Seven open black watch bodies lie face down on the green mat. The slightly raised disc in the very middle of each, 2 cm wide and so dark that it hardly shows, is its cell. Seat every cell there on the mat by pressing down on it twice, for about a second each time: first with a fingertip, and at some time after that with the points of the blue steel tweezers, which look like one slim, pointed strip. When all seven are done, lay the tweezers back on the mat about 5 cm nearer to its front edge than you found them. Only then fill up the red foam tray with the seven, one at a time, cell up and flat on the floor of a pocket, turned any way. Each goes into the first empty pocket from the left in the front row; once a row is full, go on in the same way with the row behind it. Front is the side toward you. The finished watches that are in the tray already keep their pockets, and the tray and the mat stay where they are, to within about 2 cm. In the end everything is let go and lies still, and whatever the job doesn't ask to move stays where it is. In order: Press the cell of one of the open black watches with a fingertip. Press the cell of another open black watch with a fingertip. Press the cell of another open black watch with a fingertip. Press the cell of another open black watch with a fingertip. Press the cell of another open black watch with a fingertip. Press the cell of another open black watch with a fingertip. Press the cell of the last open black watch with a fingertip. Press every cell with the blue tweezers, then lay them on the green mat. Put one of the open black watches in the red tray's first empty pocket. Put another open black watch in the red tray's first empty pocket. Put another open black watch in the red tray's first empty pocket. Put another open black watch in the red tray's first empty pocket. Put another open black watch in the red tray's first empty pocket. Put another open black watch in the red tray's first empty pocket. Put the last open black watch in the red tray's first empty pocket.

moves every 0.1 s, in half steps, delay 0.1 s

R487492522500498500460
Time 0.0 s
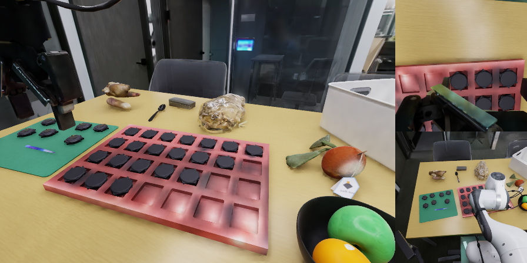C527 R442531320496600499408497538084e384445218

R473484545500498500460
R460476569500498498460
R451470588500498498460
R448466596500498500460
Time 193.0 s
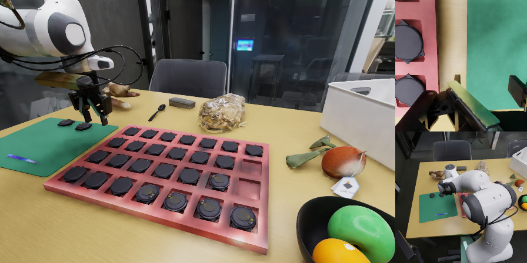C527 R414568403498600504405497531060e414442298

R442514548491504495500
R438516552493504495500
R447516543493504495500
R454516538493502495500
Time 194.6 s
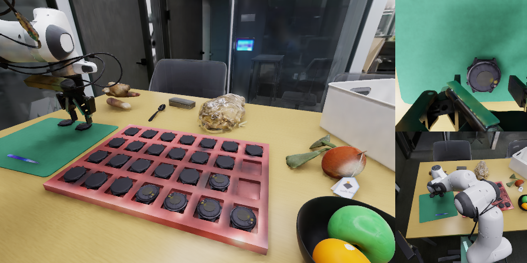C527 R394573418496600503405496531060e411451312

R500504502493502493500
R504502501493502493500
R504502501493502493500
R504502499493502493500
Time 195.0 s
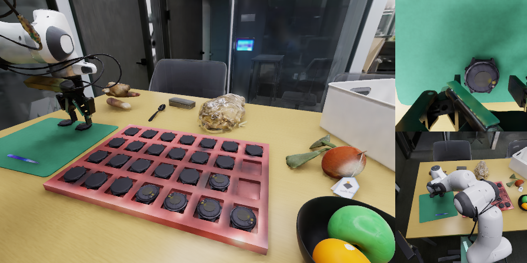C527 R393574418497600502405496532060e411452313

R502502500495502493500
R500502502497502495500
hold
hold
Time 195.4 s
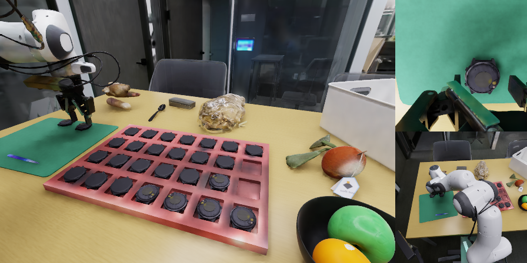C527 R393574418499600500405499532060e411453314

R504514501498502498500
R502528500
R500526500
R496520501
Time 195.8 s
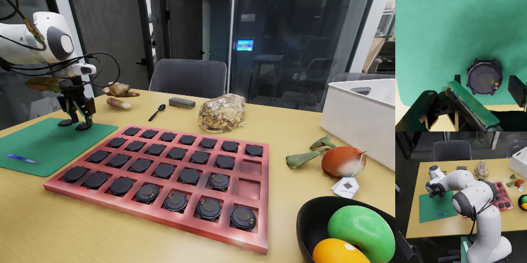C527 R394576418501600499406501533060e410454315

R497510504
R497502506
R497498504
R497498504
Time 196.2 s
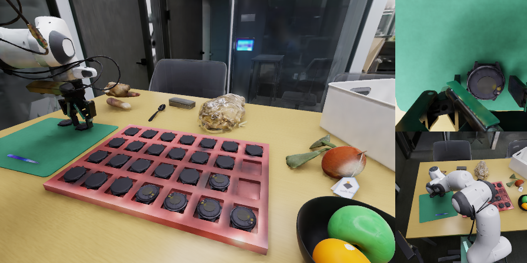C527 R394578418501600498406501533060e410455316

R498498502502500500460
R498498502502502500460
R498498502502502500460
R500500502502500500460
